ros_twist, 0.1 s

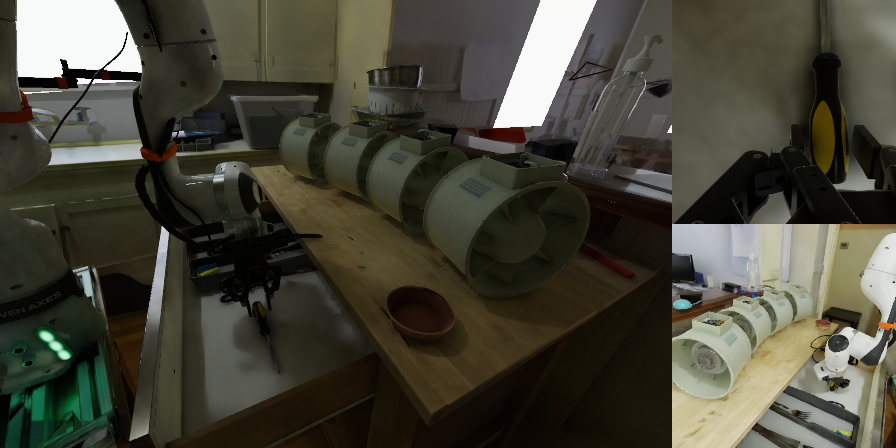R 339 -114 -165, -11 -43 -90, -97 25 0, 42. Camera 141 -597 321, 60 66 -45, 75 -66 3

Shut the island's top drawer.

twist: {linear: {x: -0.001, y: 0.007, z: -0.001}, angular: {x: 0.00, y: 0.00, z: 0.00}}
gripper: {position: 0.042}
